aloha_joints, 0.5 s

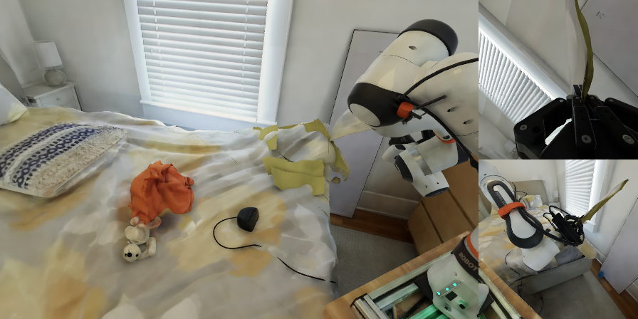R joints 43 59 -54 -150 -151 80 95, 528 -258 316, 92 -28 29, 2 -68 -73, 4. Camera -68 646 712, 75 -35 -56, -40 -91 4
[0.745, 1.030, -0.939, -2.624, -2.637, 1.405, 1.656, 0.04]

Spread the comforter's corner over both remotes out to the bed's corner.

[0.745, 1.031, -0.945, -2.595, -2.620, 1.402, 1.657, 0.00]
